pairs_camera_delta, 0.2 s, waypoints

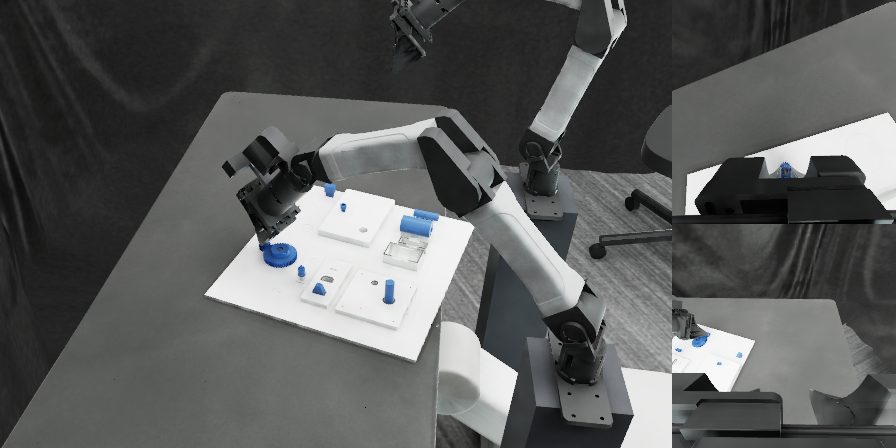R 130 -341 1440, -74 50 44, 10 -57 81, 74. L -130 28 1281, -50 37 78, 62 -48 62, 13. Camera 829, 0 -80 -61

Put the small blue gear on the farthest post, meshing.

R: position x=+0 y=+0 z=+0 rotation rx=-0.1 ry=+0.0 rz=+0.0 | L: position x=+3 y=+4 z=+2 rotation rx=+0.5 ry=+4.4 rz=+2.3 grip=-13
